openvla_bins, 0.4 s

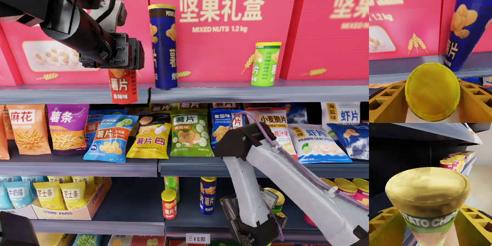R 299 300 609, 78 -10 62, 62 30 -73, 69. L -149 -148 410, 7 -7 100, 100 6 -6, 66. Camera 385, -2 -91 -40

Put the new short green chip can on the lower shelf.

128 128 128 128 128 128 160 141 164 140 125 122 127 150
